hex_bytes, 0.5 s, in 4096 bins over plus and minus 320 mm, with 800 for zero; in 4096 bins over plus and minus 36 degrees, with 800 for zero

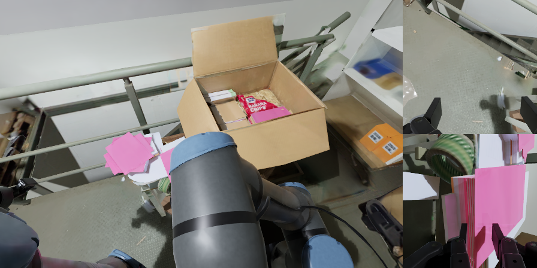R -52 772 317, -32 58 75, -23 -82 53, 30. L -631 651 216, -30 89 35, 64 -9 77, 88. Camera 842, 0 80 60, 100 0 0

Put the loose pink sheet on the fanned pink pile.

7FB7FB8078028017F6FFF800800800800800800000
